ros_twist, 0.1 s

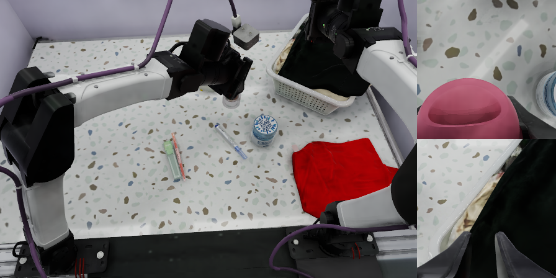R 440 -296 265, 93 1 -37, 1 -100 0, 18. L 370 -112 157, 55 -62 -56, -75 -66 0, 41. Camera -136 -21 718, 52 -2 -85, -6 -100 -1

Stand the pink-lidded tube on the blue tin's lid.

right_twist: {linear: {x: 0.000, y: 0.000, z: 0.000}, angular: {x: 0.00, y: 0.00, z: 0.00}}
right_gripper: {position: 0.018}
left_twist: {linear: {x: 0.002, y: 0.004, z: -0.007}, angular: {x: 0.02, y: 0.02, z: 0.00}}
left_gripper: {position: 0.020}
